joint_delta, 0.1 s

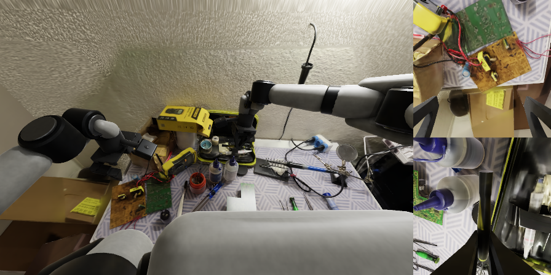R joints -62 29 -69 -87 4 43 -81, 468 -63 122, -34 14 -93, 94 6 -34, 11. L joints 59 83 93 -147 12 17 -100, 331 299 199, 1 1 -100, -98 19 -1, 89. Torso joints 667. Base. Camera 63 64 592, 69 0 -72, -1 -100 0

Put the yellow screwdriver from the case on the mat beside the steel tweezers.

R467562485431500429487489 L500500500500500500500499 B500500500
